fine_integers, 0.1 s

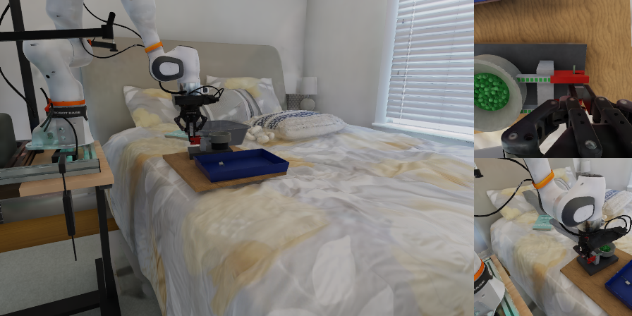R 438 -100 106, 2 2 -100, -99 16 -2, 16. Camera 164 -1309 344, 35 90 -25, 93 -36 0
43803,-10039,10576,-20239,23663,-47,1559

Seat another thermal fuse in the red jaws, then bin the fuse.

43803,-10040,10576,-20219,23658,-60,0
